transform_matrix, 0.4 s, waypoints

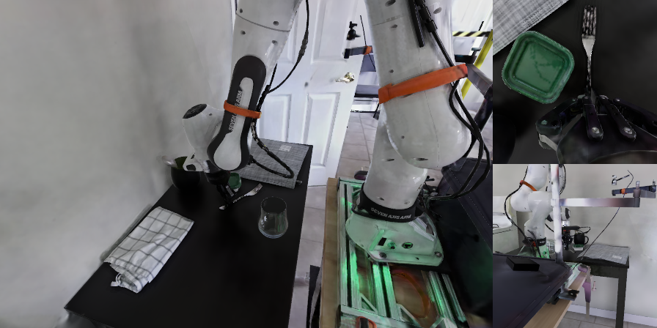R 433 -27 15, -15 -12 -98, -79 62 4, 11. Camera 177 513 572, 27 -78 -56, -95 -31 -3
matrix: -0.602 -0.785 -0.145 0.433 -0.777 0.618 -0.123 -0.027 0.186 0.039 -0.982 0.015; gripper: 0.011

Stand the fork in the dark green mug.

matrix: -0.615 -0.780 -0.113 0.418 -0.768 0.625 -0.138 -0.018 0.179 0.002 -0.984 0.019; gripper: 0.000
